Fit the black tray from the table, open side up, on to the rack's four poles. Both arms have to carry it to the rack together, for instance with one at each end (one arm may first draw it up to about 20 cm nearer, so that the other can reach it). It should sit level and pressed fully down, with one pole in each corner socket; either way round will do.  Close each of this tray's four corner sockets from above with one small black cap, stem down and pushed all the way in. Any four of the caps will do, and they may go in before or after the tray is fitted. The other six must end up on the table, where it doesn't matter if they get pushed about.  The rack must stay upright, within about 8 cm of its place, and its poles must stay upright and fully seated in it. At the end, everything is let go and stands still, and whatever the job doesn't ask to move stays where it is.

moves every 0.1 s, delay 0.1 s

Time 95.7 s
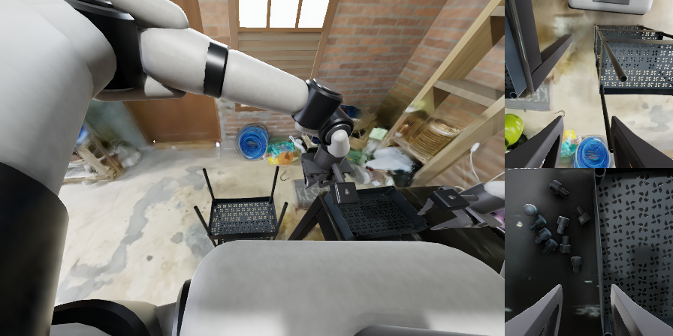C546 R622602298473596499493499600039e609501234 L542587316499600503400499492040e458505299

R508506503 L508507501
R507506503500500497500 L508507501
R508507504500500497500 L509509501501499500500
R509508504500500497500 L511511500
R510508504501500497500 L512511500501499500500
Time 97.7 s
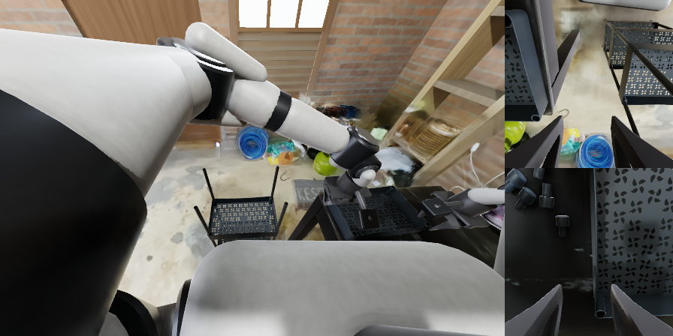C546 R636614303490599500490499599039e613507243 L562605314496600508401497490040e480517306

R509508504501499497500 L512510499502499500500
R509508504501499497500 L512511500
R510508503500500497500 L512511499
R510508503500500497500 L512510500
R507506503 L509507500
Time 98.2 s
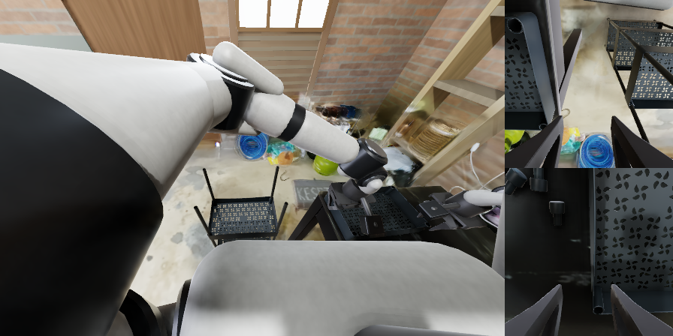C546 R639618304494600500488499599039e614509245 L567610313496599509401497489040e487521306

R507506503501500497500 L509507500501500500500
R509507503501500497500 L510509501
R509508503501500497500 L511510500502500500500
R509508503500500497500 L512510499
R509508504500500497500 L512510498
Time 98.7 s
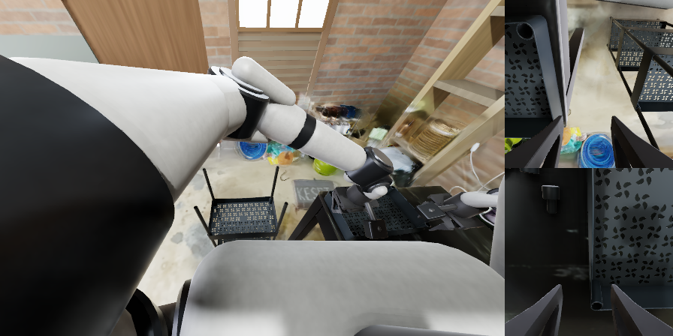C546 R643621305498600501488499599039e615511248 L571615313495599511401496489040e492524306

R509508504501500497500 L512510499501499500500
R509507503501500497500 L511510500
R507506502 L509507500
R507505503501500498500 L508507499501500500500
R507505503501500497500 L508507500
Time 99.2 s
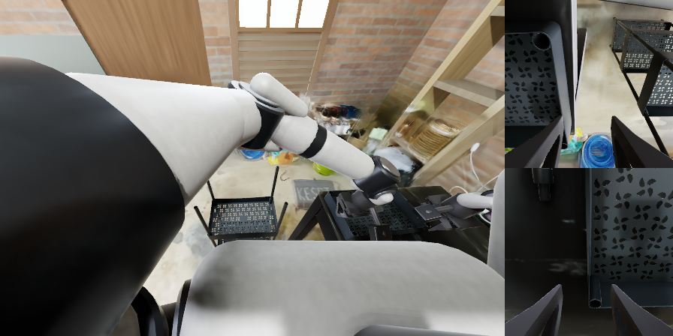C546 R646624306502600501487499599039e616514250 L576619312495599512401496488040e498528305

R507505502 L508506500
R506505502501499498500 L507505500
R506505502 L506506500502500500500
R504505502500500498500 L506506500
R504504502 L506504500
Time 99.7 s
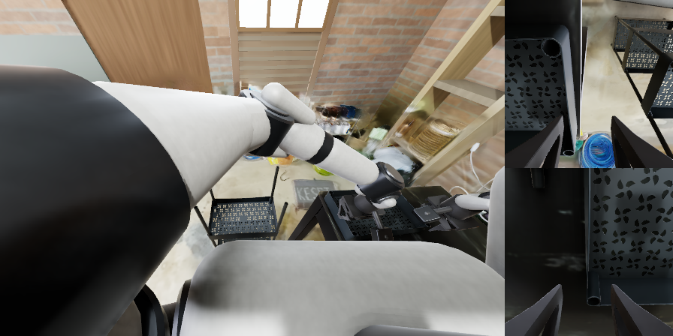C546 R649626307505600502487499599039e616515251 L579622312494599513401495488040e501530304

R504503502 L505503501
R504503502 L504504502
R504503501500500498500 L505504501
R503504501 L505504501
R503504501 L505503500e501510501
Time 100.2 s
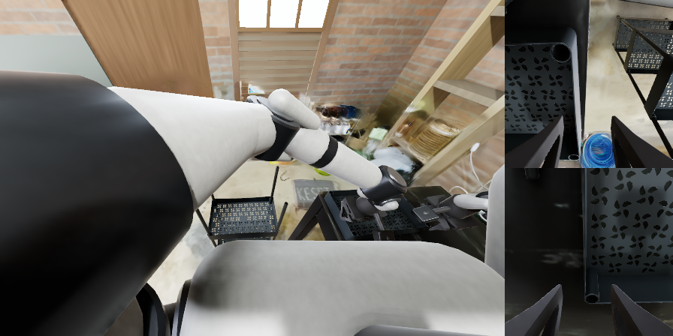C546 R650627308507600502487499599039e616516252 L582624312494599513401496487040e503532303

R502504501501499499500 L504503501e500510501
R504503501 L503504499
R504503501 L504503501
R505503501 L504503500501499500500
R504503502500500499500 L503503500
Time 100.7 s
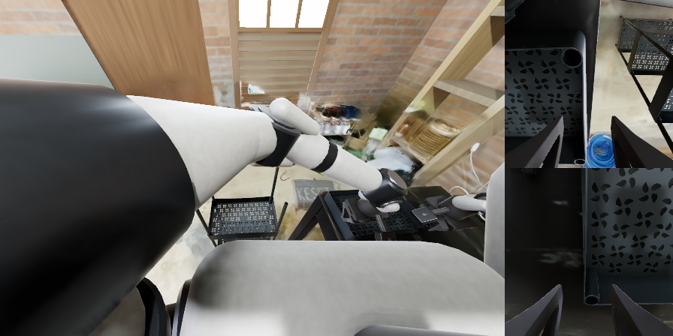C546 R651628308508600502486499599039e616517253 L584625311495599514401497488040e504535303

R503503502 L503503501
R502503501 L502502502e500508501
R502502500 L500502502e498507501
L499501500
hold
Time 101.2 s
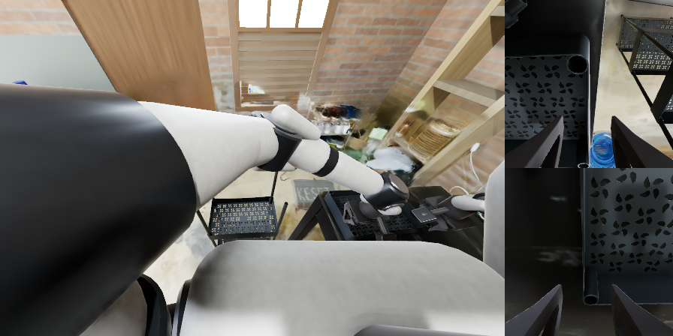C546 R652629308508600502486499599039e617518253 L585627311495599515401497488040e505537302

hold
R501505500 L499504501
R501510500501500499500 L500509500
R501512499 L500512500
R501511499 L498512501
R502510499 L501509499
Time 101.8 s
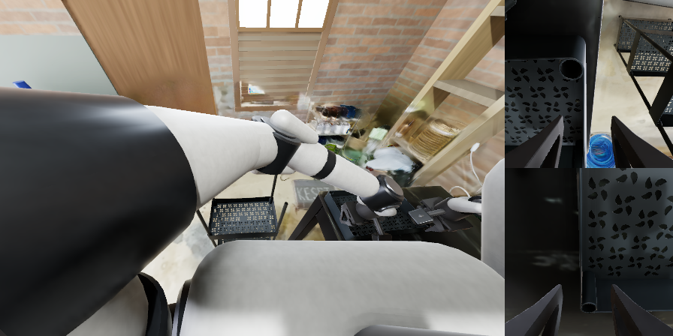C546 R652633308509600503486498599039e617520255 L584630311494599514401496487040e505540302

R502509499 L501508500e497512501
R501507500 L501507501e496513501
R502506500 L499507498
R502505500 L499506500
R502506500 L498506501
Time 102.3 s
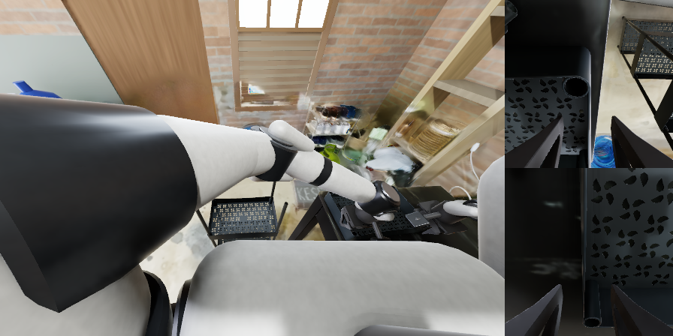C546 R652636308509600502486499599039e617522256 L585633310495599514401497487040e505544302

R502505500 L498507501
R502505500500500499500 L499506501e496510501
R502505501 L499506501e495511501
R501505501 L499506498
R501505500 L498506500
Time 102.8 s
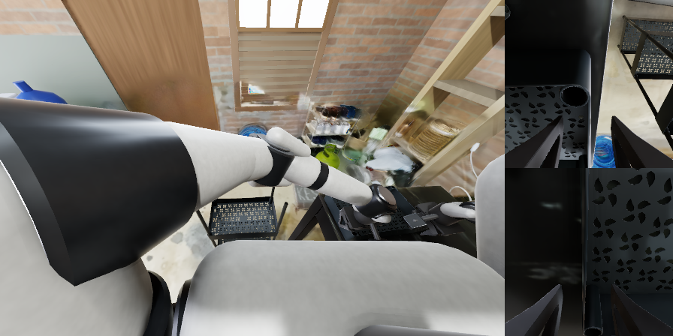C546 R652639308509600502486499599039e617524257 L585636310495599515401497488040e504547302

R502505500 L498506502
R502505500 L499506502
R501504500 L499506501
R502504500 L499506500e495511501
R503505500 L499506500500501499500e494512501
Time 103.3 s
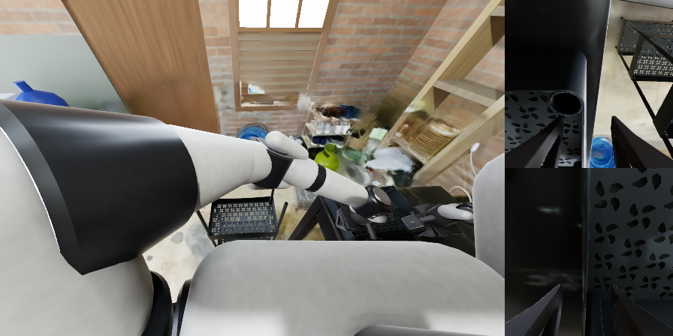C546 R652641308509600502486499599039e617525258 L584638311495599516401497487040e504549302

R502503500 L499504497
L498502499
hold
hold
hold
hold
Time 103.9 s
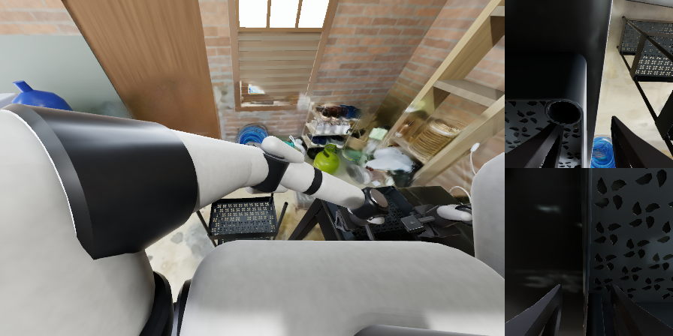C546 R653642308509600502486499599039e618526258 L584639311495599515401497486040e503551302

hold
hold
hold
R500500501499500499460 L500500500500500500460
R500500500499500499460 L500500500500500500460
R499500500500500500476 L500500500500500500476
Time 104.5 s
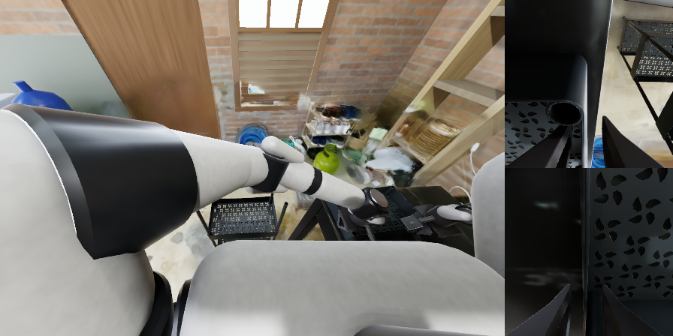C546 R653642308511599503486499599003e618526258 L584639311495599515401497487004e503551302

hold
hold
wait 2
R498485500 L499485500
R495470500 L497470500
R485454503 L485457503
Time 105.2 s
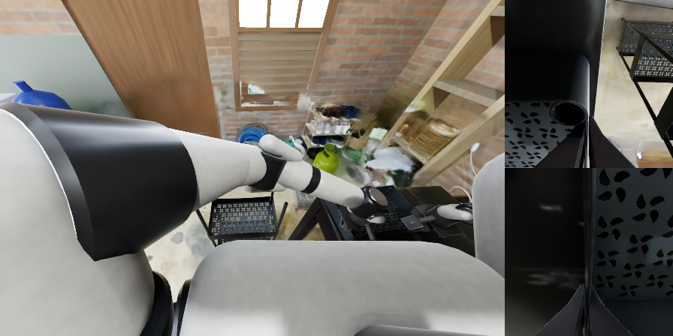C546 R652637308510599502486500599002e617522255 L582635311495599514401497487002e499548304

R475449504 L473452503
R466450505 L465452506
R465450505501501500498 L463454508501500500498
R463452504 L461457507
R461455504 L458459507
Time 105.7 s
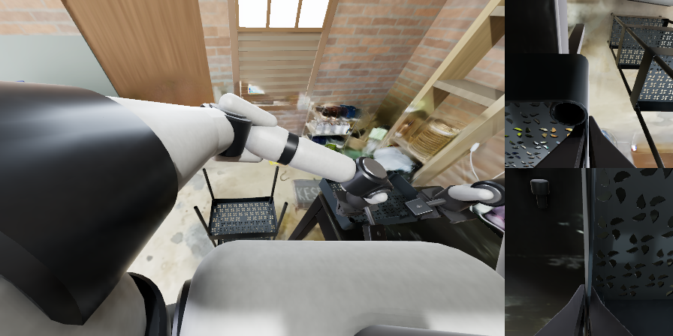C546 R636613309511599502487500599002e613507243 L567611312496599514401498488002e483534309

R470471503 L467474506
R482485502 L479488505e482480497
R487493499 L485495501499501500498e489483496
R485494499 L487495501
R486492502500500499498 L486495502
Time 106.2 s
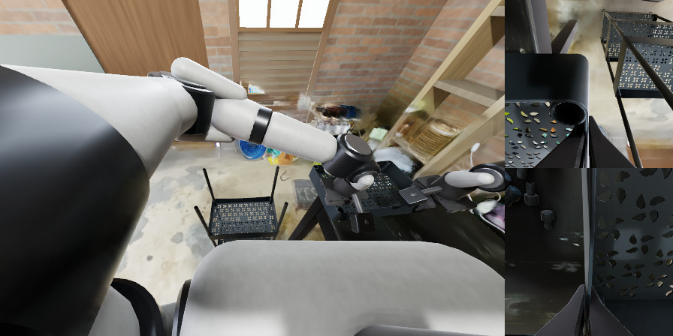C546 R626604310511599502487499599002e610503235 L556603314496599514401498488003e471524308

R486492501 L486495500
R486492501 L486494500
R487492501 L487494500
R486494501 L486496501
R485496501 L486498501
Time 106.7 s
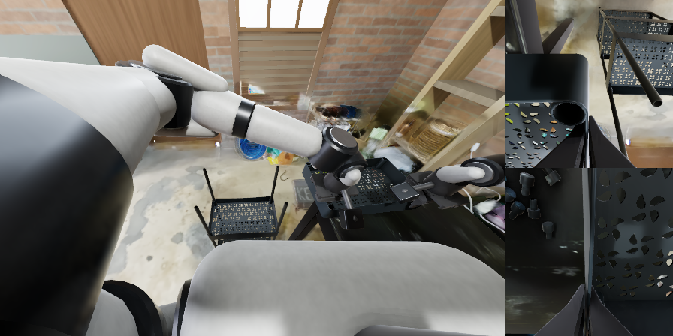C546 R619601310512599502487500599002e609502234 L549600314496599514401498488002e464521307

R485498501 L485499501
R484498501 L485499501
R484498500500501500498 L485499501
R484498500 L485499501
R484498501 L485499501
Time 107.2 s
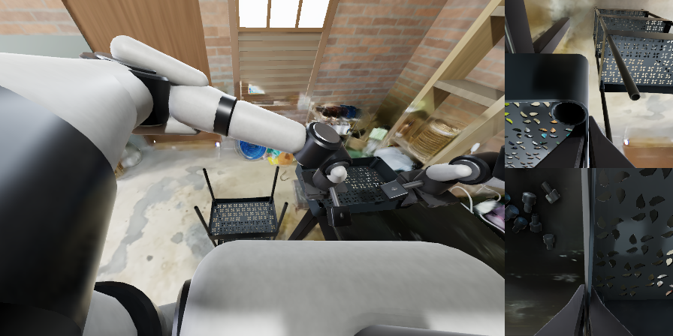C546 R612600310512599502489499599002e609502233 L543599315496599514401498489002e458519305

R484498502 L485499501500500499498
R484498502 L485500502
R484499502 L485501502e489491492
R485499502 L485501502e489491492
R484499502 L484500502
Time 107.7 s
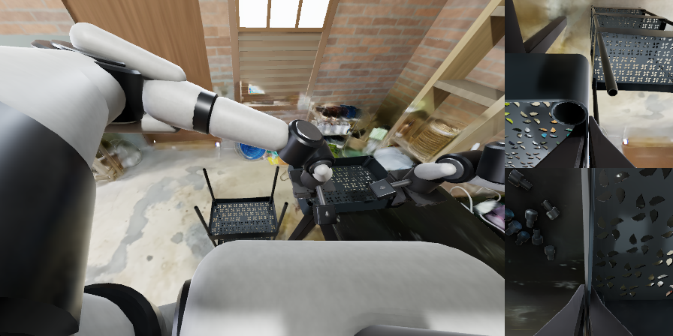C546 R605600311512599502489499599002e609502233 L535599316497599514401499489002e451517301

R484500501 L484501501
R484500501 L484501501
R484499502 L485501502500500500498
R484499502 L485501503
R484499502 L484501502
